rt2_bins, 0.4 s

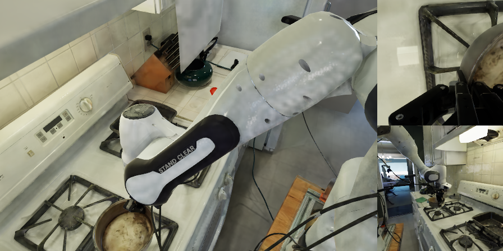R 458 207 104, -2 17 -98, -13 98 17, 5. Camera 155 390 777, 42 -57 -71, -80 -60 0

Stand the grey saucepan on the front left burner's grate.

0 128 132 115 128 128 128 254
